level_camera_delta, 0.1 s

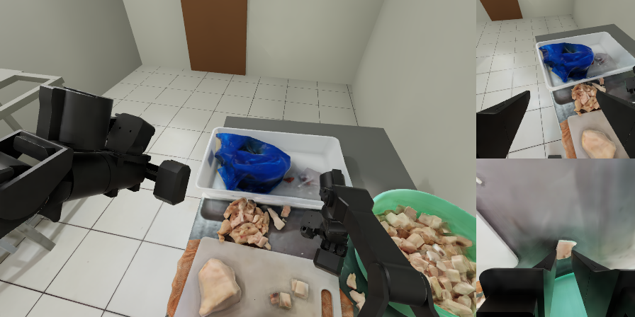R 272 588 257, 34 94 5, 47 -21 85, 18. L -144 312 293, 33 63 70, 91 -1 -41, 86. Camera 605, 0 71 71, 100 0 0

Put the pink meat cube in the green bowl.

R500500500500500500495 L500500500
